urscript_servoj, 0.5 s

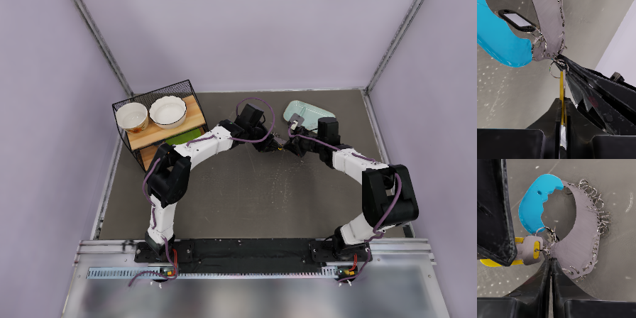R joints 10 89 46 7 -41 -27, 369 -138 109, 48 75 -45, 85 -53 1, 3. L joints -41 115 91 -23 16 -77, 350 -103 137, 30 -64 -70, 37 -60 71, 4. Camera -165 16 960, 49 3 -87, 0 -100 -3
servoj([0.1715, 1.5550, 0.8109, 0.1223, -0.7149, -0.4668]) # right
rq_move(247) # right
servoj([-0.7171, 2.0146, 1.5926, -0.3966, 0.2872, -1.3452]) # left
rq_move(244) # left

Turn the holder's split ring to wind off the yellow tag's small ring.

servoj([0.1263, 1.6598, 0.9719, -0.1409, -0.9127, -0.7165]) # right
rq_move(212) # right
servoj([-0.7171, 2.0146, 1.5926, -0.3939, 0.2798, -1.3452]) # left
rq_move(255) # left
